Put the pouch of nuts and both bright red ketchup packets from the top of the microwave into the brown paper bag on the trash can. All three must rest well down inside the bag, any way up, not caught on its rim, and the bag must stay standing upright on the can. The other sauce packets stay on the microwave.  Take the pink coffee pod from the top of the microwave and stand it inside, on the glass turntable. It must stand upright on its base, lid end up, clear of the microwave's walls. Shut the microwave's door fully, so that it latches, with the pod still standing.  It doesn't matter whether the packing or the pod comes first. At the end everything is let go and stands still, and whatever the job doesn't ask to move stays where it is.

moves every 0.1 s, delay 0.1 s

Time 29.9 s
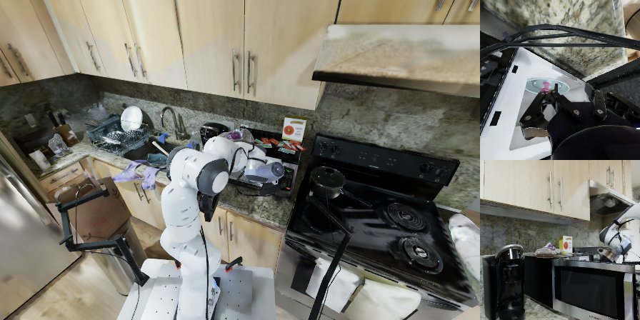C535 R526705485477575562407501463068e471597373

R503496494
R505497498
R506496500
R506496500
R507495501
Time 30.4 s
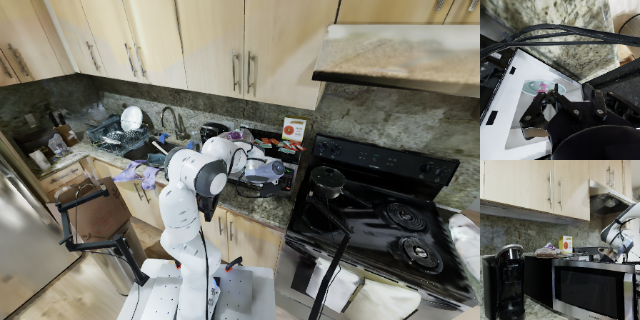C535 R526705483476576560408501462068e470596371

R506495501
R505495502
R503496503
R502498503
R501500502
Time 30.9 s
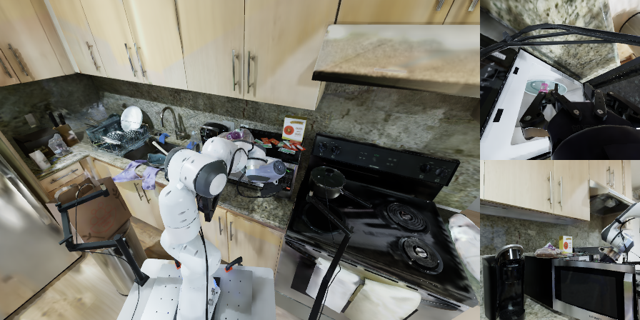C535 R527703483476576561407500463068e470596371

hold
hold
hold
hold
hold
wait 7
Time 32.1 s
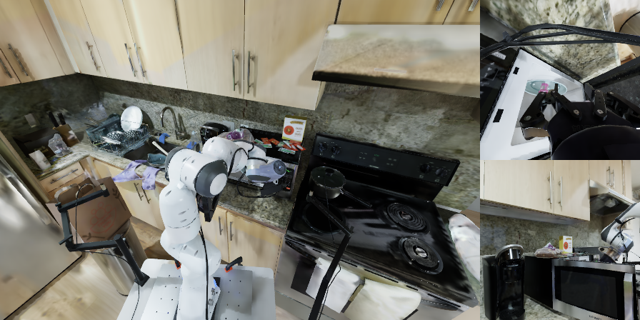C535 R527704483476576561407500463068e470596371

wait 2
R496493499498502500460
R492487497496504500460
R480467492491509498460
R468448488488514497460
R458432485486518495460
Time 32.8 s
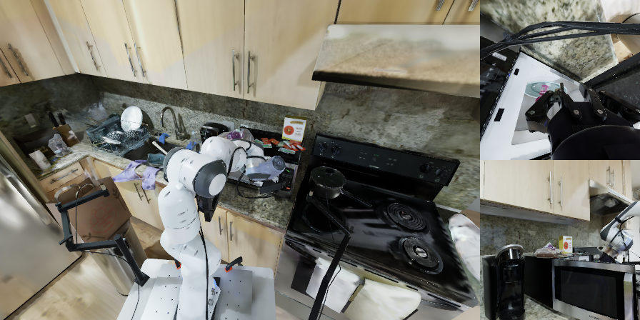C535 R525699482479581554405496468033e467596367

R462443485490515495467
R459441478489517494477
R454444471486523496487
R447441466483529498500
R438444464484534499500
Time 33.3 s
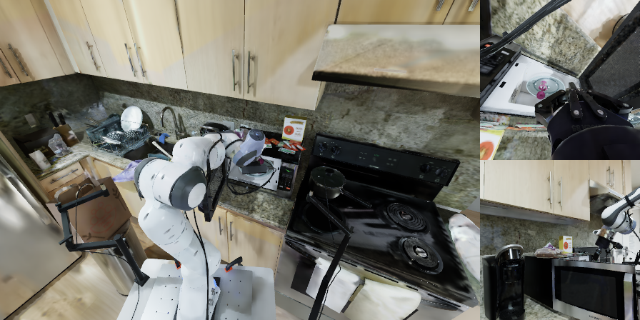C535 R507674477496592539400497496000e451595350

R435448463485538500500
R436457463487540501500
R438464464488541501500e456516473
R438471468490542500500e459517477
R437476472493542499500
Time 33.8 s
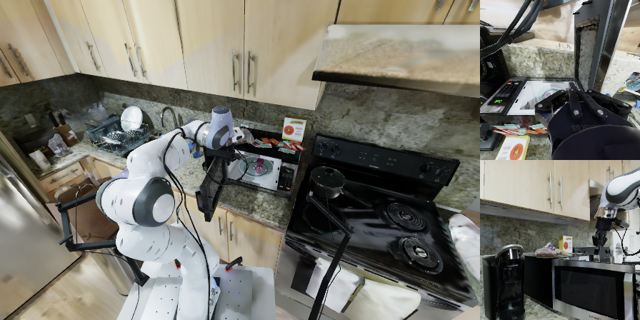C535 R484659466507597522409497541000e435599339

R435485479497542496500
R434492483501542493500
R434500487504542490500
R433505489506542488500
R443523491507537489500
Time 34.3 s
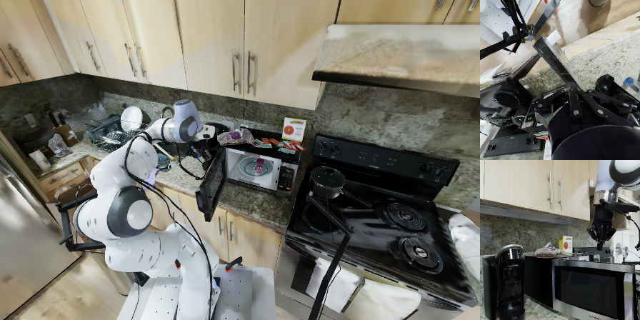C535 R457655460523596515442502581000e422606333

R453539493507532490500e456532492
R480555493505522494500e469525493
R503565493503513497500
R529552494503505499500
R544538493
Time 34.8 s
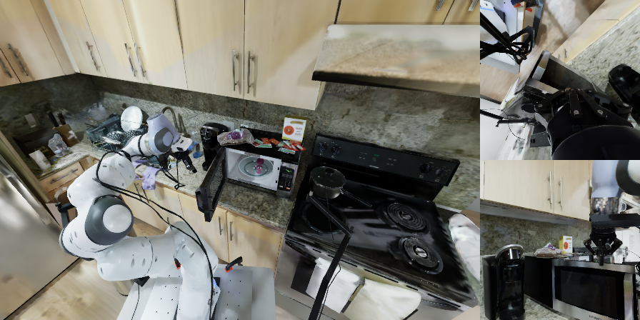C535 R447671457535593511465502594000e412613330

R556521490503496500500
R564510488502490500500
R573505488502484500500
R580504489502480499500
R583505494502478499500
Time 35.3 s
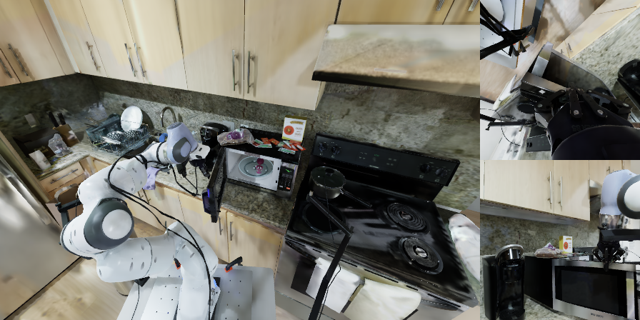C535 R470674455533593515456501590000e415611330

R583507500501477499500
R580508510501476499500
R579509519500476499500
R578509530500476500500e557463542
R577508537499476500500e565464549
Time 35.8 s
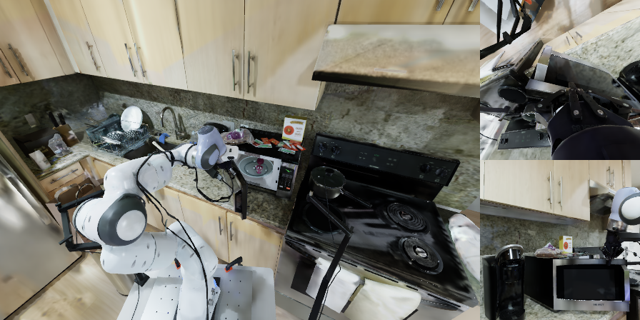C535 R501675456528593525433500574000e426604336

R573506548500476500500
R570504557500476500500
R564504564500476500500
R559503569500476500500
R548503567500479500500
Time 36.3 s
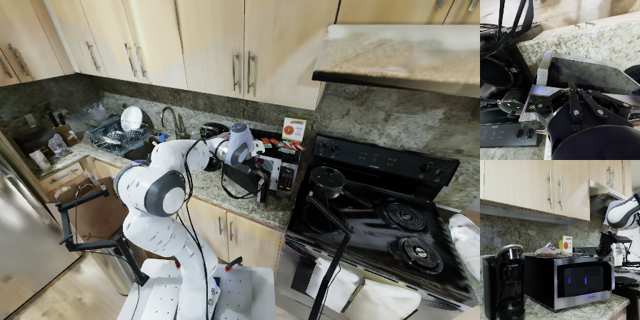C535 R528676474519593531414501550000e449595354

R539502563501481500500
R528501555501486500500
R519499548501489500500
R511497538501493500500
R506496530501495500500
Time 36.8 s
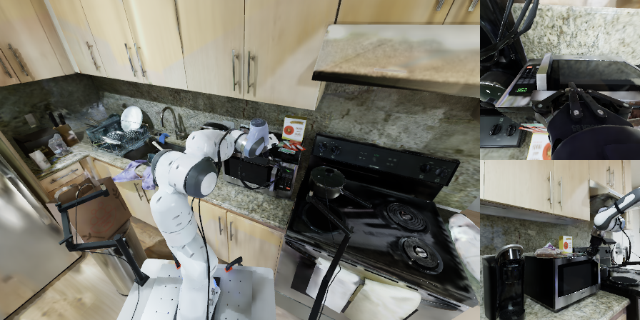C535 R538677489514593533408500539000e464595368

R503495526502496499500
R501495522502496499500
R500496517502497499500
R500496517503497499500
R500496517503497499500
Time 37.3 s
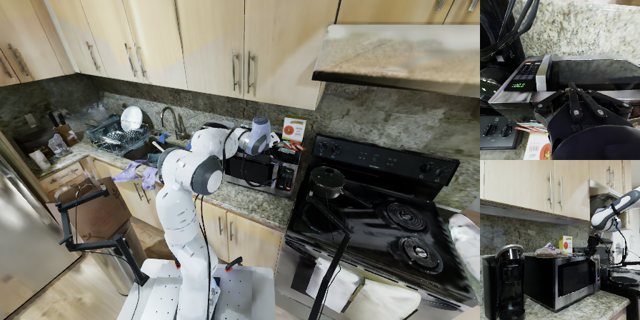C535 R539677490513594532408500538000e466596371

R500496517503497499500
R500496517503498499500
R500496517503498499500
R500496517503498499500
R500496517503498499500
R497493513501498500540
R493491509499498500540
R482485497494498503540
R472479486490499505540
R453475483485499499540
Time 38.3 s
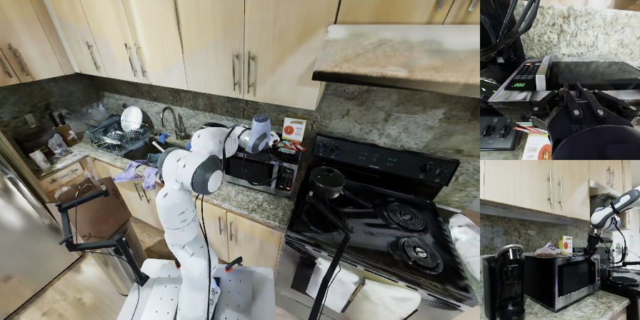C535 R535675488510596525407500537037e465595370

R439471484482499492540
R422472500482498480540
R412475514484497472536
R409479523485495467526
R410482527486495465517
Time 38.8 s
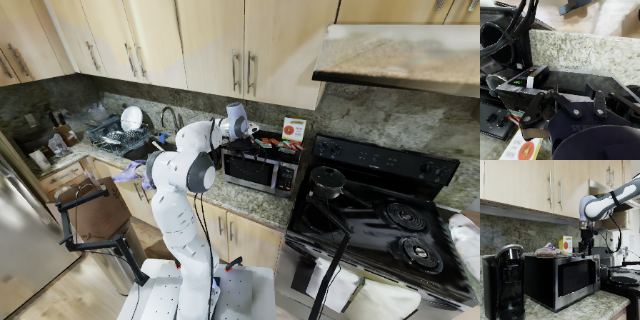C535 R511667489534594504410531531081e459595371

R417484530488494464507
R423486536489492465500
R431490541492490465500
R436494545493488466500
R442498546495486467500
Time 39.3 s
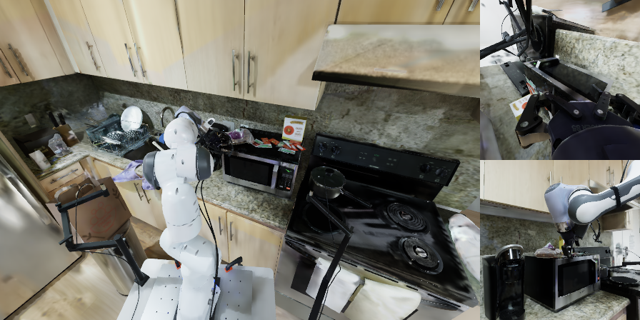C535 R481658499580559501441580513088e456600384

R444500546496484468500
R447500545497482469500
R448500543498481469500
R458502544499478472500
R467504545499476476500
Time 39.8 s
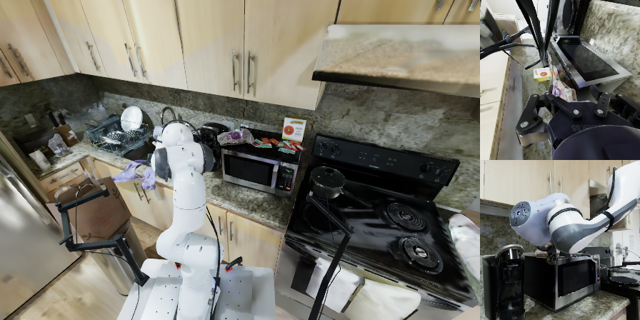C535 R465657515595523520476597503088e454606399

R481506541499477481500
R489507536498478485500
R492506527497482490500
R491505518497486493500
R490504509496490496500
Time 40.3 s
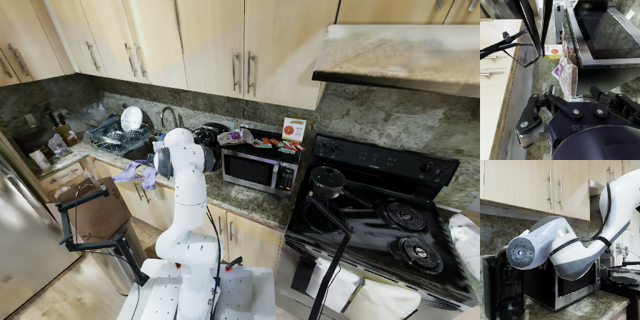C535 R463658528592503540495600502088e453610404

R489504504496492498500
R489504501496494500500
R490504500496495500500
R490503500496495500500
R490503500496495500500
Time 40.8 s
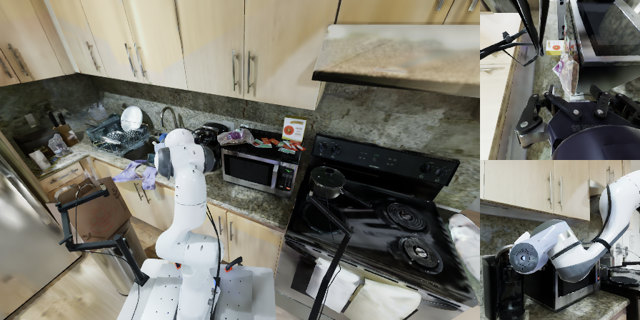C535 R462659530590503543497600501088e454610403

R492502498497496500500
R494499497498497500500
R497499497
R499499497
hold
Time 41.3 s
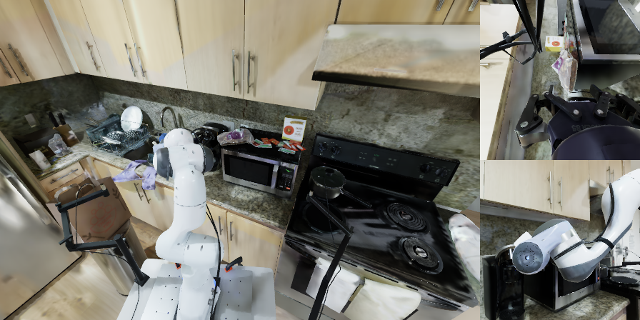C535 R460659529589503546497600498088e453609402

R501502499
R502503500
R502503500
R501502501
hold
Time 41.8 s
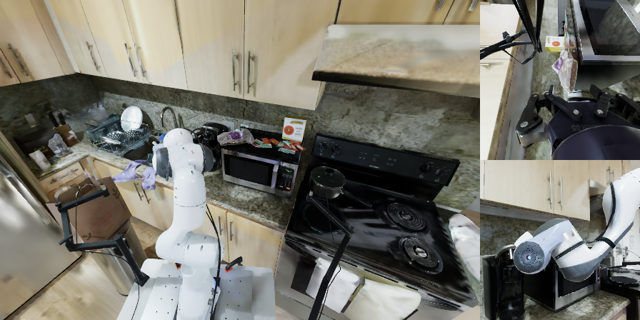C535 R461659529589503546497600498088e454608401

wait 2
R505501504
R510501507
R522501513
R531501519
R537500523
R539499525
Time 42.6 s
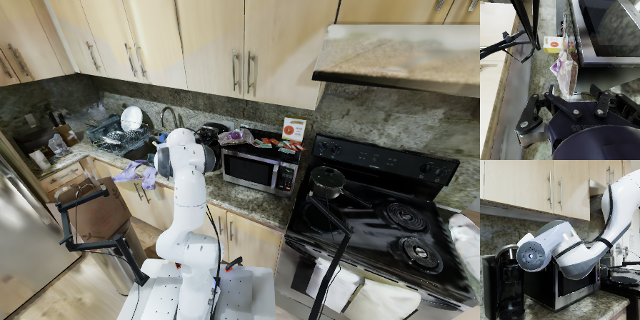C535 R471660532589505545495600498088e456609402

R534500524
R528500523
R518501519
R510501516
R503501513
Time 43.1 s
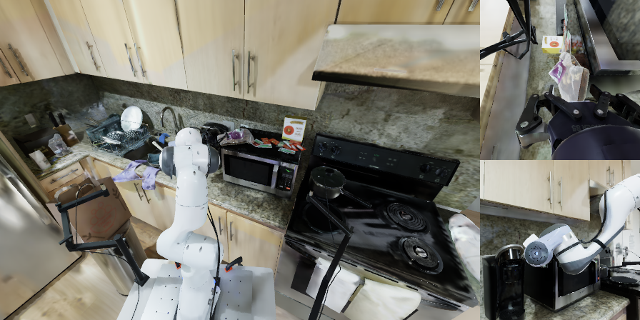C535 R481660537589505545495600498088e459609403

R499501511
R498501509
R498501509
R498500509
R498501508
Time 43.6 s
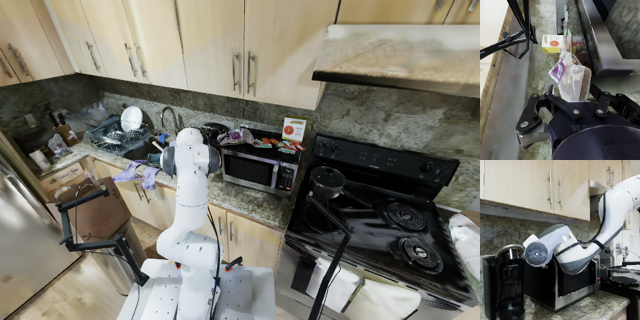C535 R481660538589504546496600498088e459610404

R498501505
R498501503
R498499500
R498498499
R499498498
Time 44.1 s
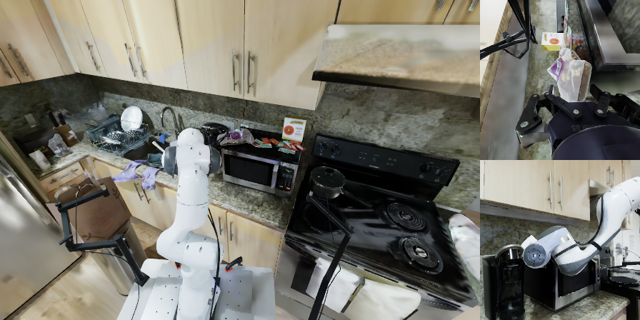C535 R481660540589504546496600498088e460611405

R500498498
R501499497
R501499497
R501499497
R501499497
R501499497
R500500498
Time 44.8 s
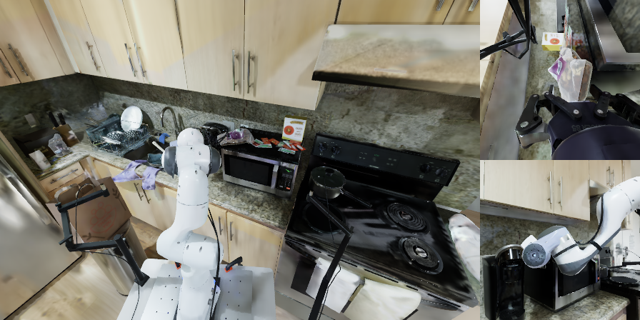C535 R481660540589504546496600498088e459611405

hold
hold
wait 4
R500500499500501500460
R500500499500501500460
R500501499500500500460
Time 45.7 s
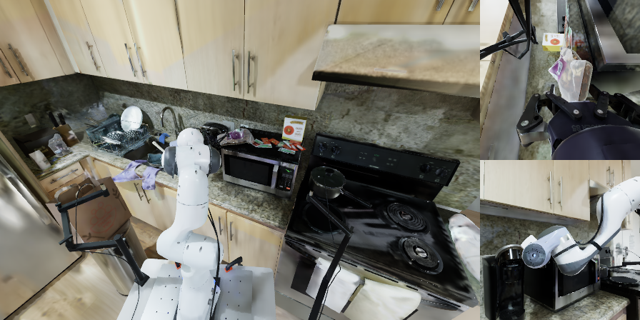C535 R481660539589503545497600498069e459611405

R500501500500500500460
R500501500500500500460
R501502500500500500460
R501501500500500500460
R501501500500500500460
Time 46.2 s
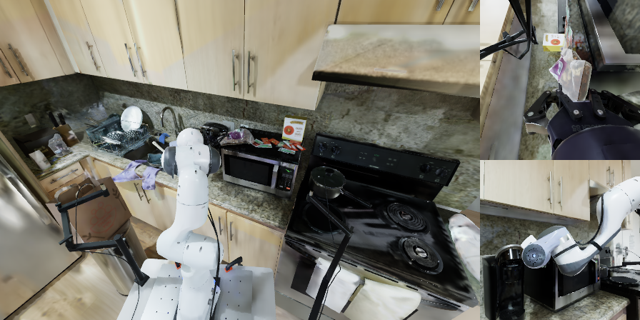C535 R480660539589503545497600498051e459611405

R501501500500500500460
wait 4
R501498500
R501496500501500499490
R501487500503500496490
R501479500504500493490
R500467498505500491490
R498458497506500490490
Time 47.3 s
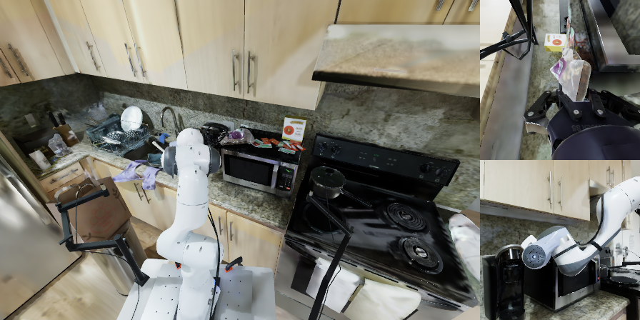C535 R481658539589500545501600499050e459610404

R495446492505500491490
R492437488505499493490
R491435485504499494490
R491437483502499495490
R493450485501500496490
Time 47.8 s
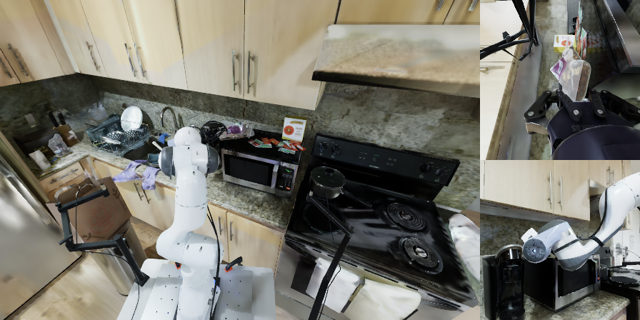C535 R479643536589494545505600504050e458608401

R494462487500499497490
R496474492
R497481495
R497483497
R498483498
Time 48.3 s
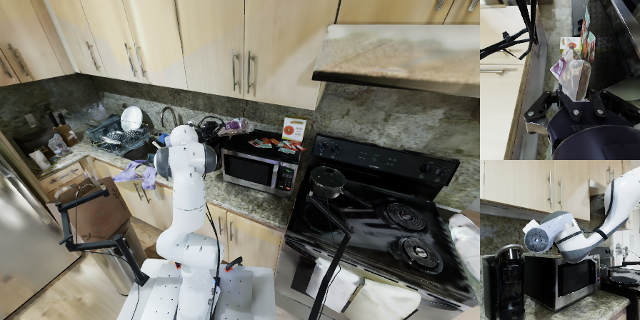C535 R478640534589493544506600504050e457605397

R498482498
R498484498
R499488499
R500494499
hold
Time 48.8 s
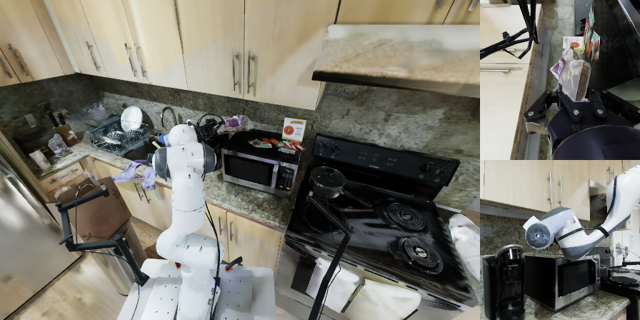C535 R477635534589492546507600504050e456604396

R502503501
R502503501
R501502502
hold
hold
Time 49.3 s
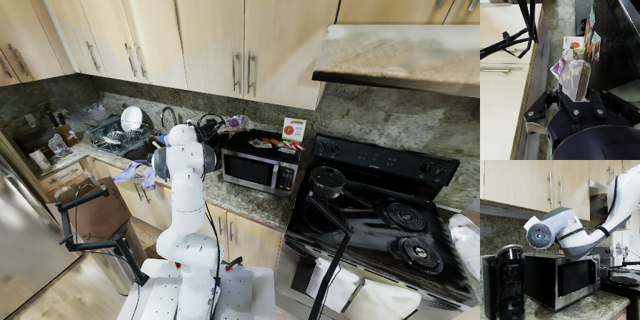C535 R478636533589492546508600503050e456604394

hold
R494498497501501503490
R488496492501502506490
R472489477501503515490
R458482464501504522490
R445476453501506528490
R439473448501506530490
R439478449501507532490
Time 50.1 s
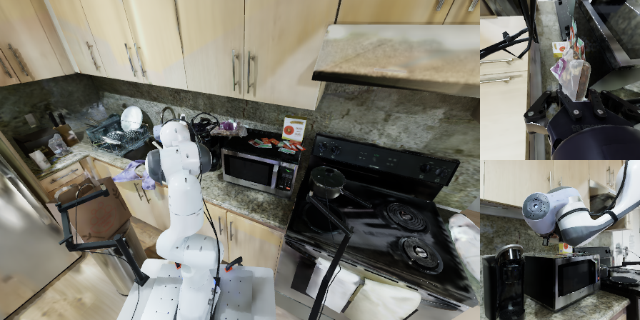C535 R461631520589521541475597505050e452600386

R443485452500508532490
R447494458499508532490
R449500463499509533490
R449504467499509534490
R448505468499509534490
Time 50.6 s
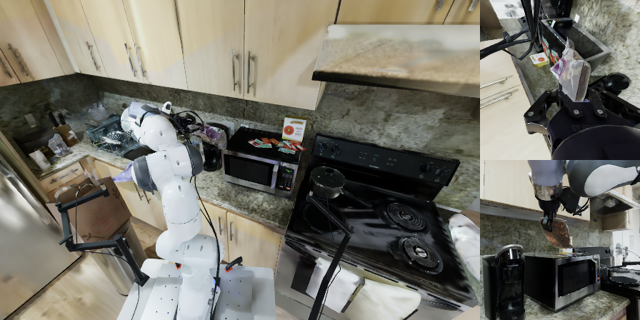C535 R442629506577553536440580508050e449597377

R445505469499509534490
R442504469499510534490
R436504472499510534490
R431504475499510535490
R423506483498509534490
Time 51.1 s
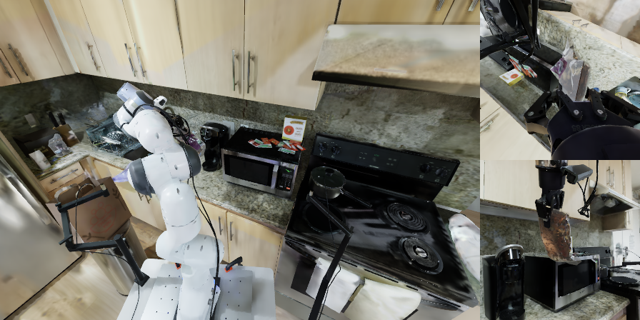C535 R420630495549582531413546515050e447597375

R417507490499509534490
R410509501499508533490
R406511509499507532490
R404513514498507531490
R403513516497507531490
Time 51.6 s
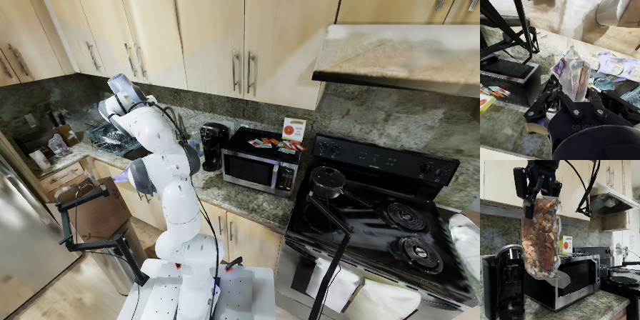C535 R389632493517594531403510523050e446598379

R402513513496507530490
R402512509496506529490
R402511501495505526490
R402510493495505523490
R403509484495505519490
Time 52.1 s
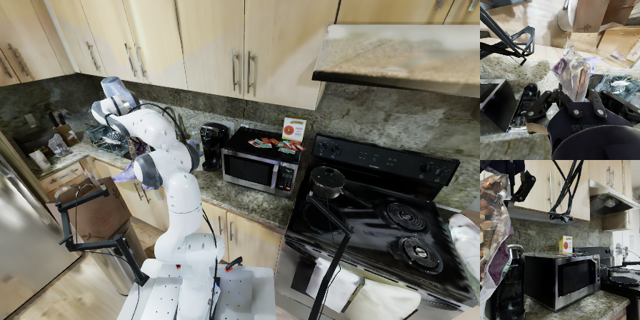C535 R355637495489595531406481527050e442603389

R404508479495504515490
R408508474495503511490
R409509472495503509490
R411510471495503508490
R413512471495504507490
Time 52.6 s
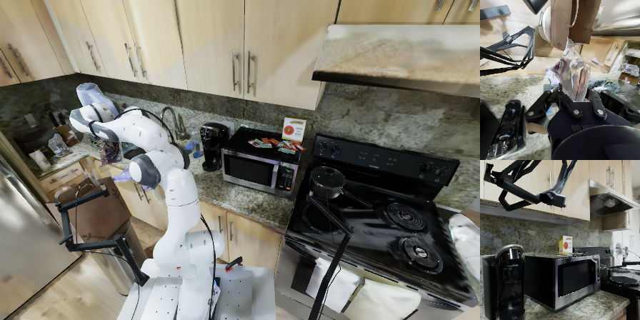C535 R321639483478593530409469528050e431611395

R418514469494504505490
R422516467494504504490
R434520464494504503490
R445523461494504502490
R462523464495504501490
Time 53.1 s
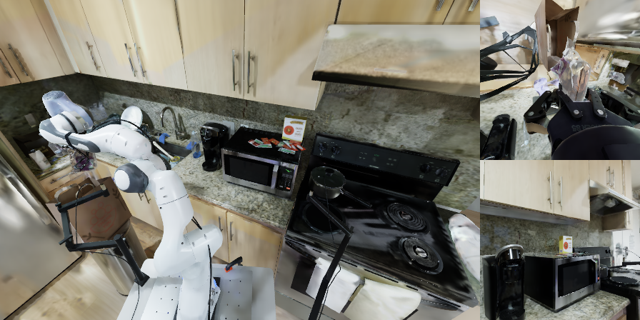C535 R292645466474592529411465529050e413621396

R474520469495504501490e485507492
R485514478496504501490
R490511484497503501490
R494508490497503501490
R498506493497503501490
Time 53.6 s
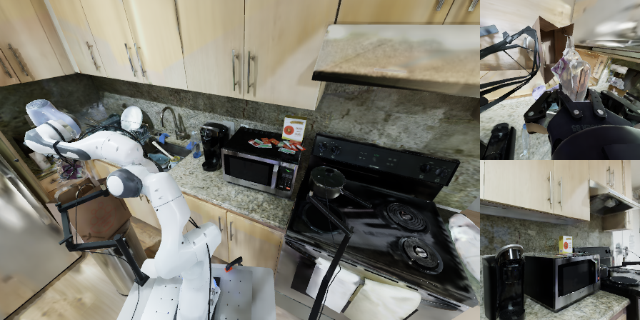C535 R286649460474592528411465530050e409623394

R499505494497503501490
R499504494497503501490
R500505494497502500490
R500505494497502500490
R500504495497502500490
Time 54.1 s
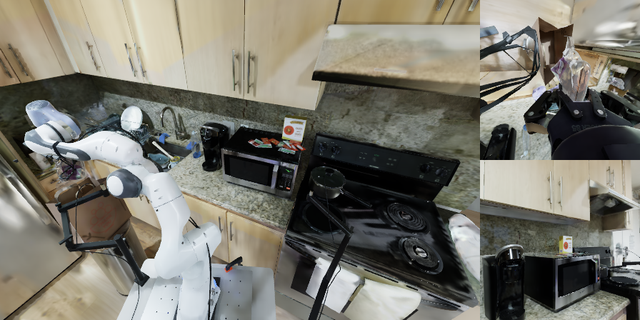C535 R286649459474593527412465532050e409623394

R500502496
R500501497
R501500498
hold
hold
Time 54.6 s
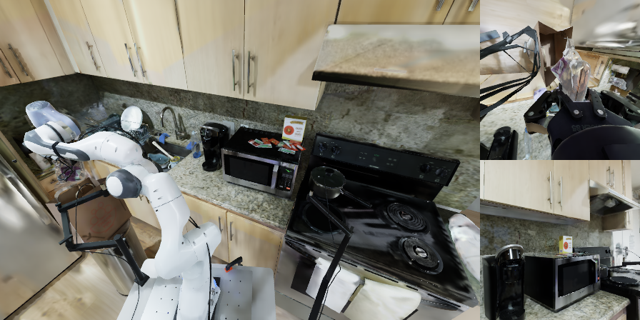C535 R286650458474593526412466533050e408623393

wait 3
Re497496491
Re494494483
R500498500e491493476
R497495501503498501490
R496497501503499501490
R497501503
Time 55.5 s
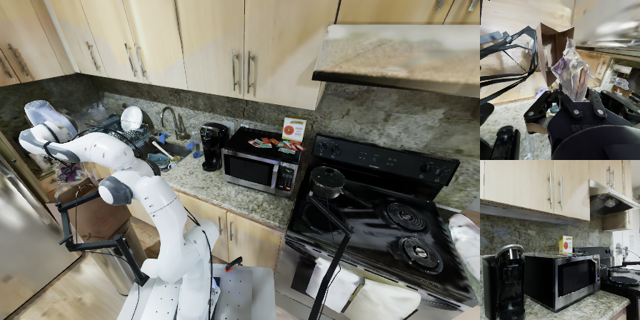C535 R286649457475593527412467533050e406622388

R500503505
R501502505
hold
R499499498
R498498495
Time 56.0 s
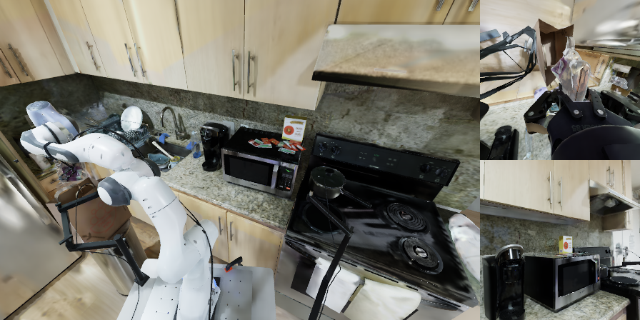C535 R286650459474593527412466533050e406621387

R498499496
R499499498
hold
hold
hold
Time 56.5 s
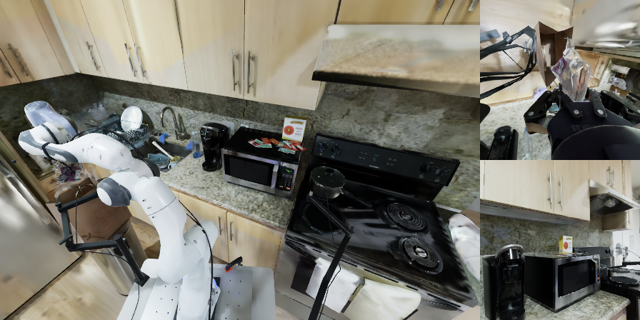C535 R286650458474593527412466533050e406621387

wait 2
R499506500
R498511499
R494527499501501498490
R490540498502501497490
R486552498503502496490
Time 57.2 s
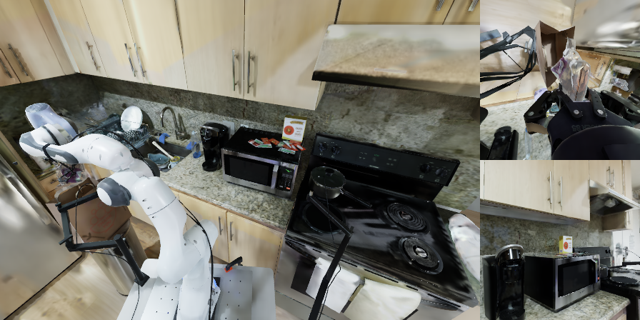C535 R285657457476594526411468533050e405622387

R484560499504502495490
R483564500503502493490
R483564502502502492490
R482560505503502493490
R479555507503502494490
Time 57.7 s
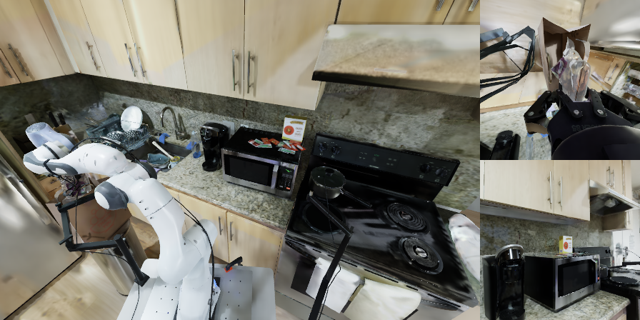C535 R282678455485595526409476534050e401628387

R477549509504502496490
R476545510504502497490
R478544510504502497490
R480544509504502498490
R486544506503501498490e481541503
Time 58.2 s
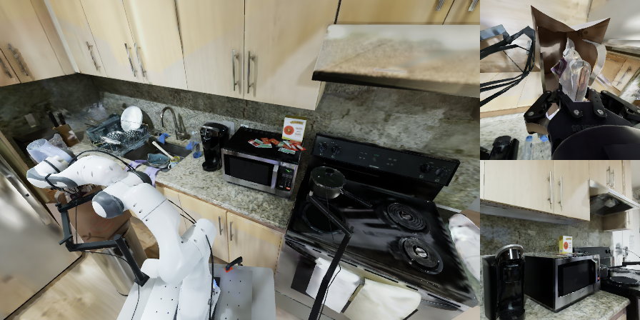C535 R275697456490595528408480534050e393640389

R490544503501501497490
R494537501500501498490e490527502
R496532500499501498490e492522503
R497523500
R496515500499500500490
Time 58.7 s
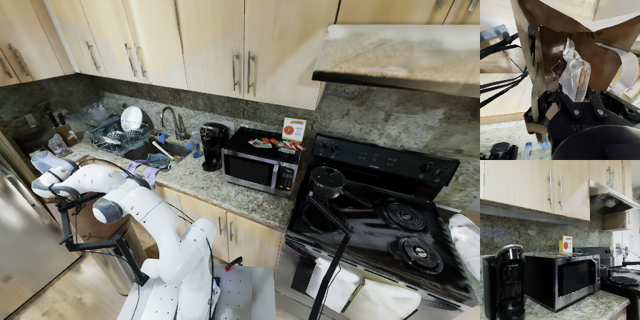C535 R275712455494596526407485534050e390647389

R495508500
R495504500
R495503501
R495503501
R495503501
R495503501
R495503500
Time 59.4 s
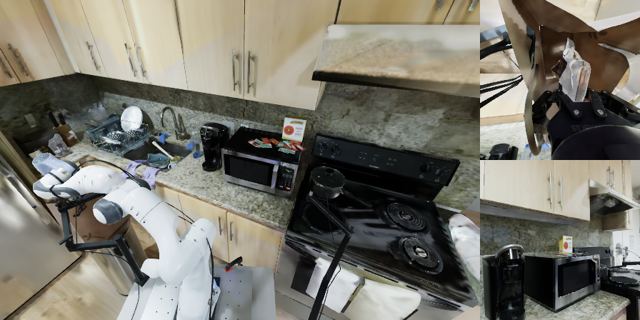C535 R275713455494596526407485534050e389648390

R496503501
R497502501
R499501502
R500500502
hold
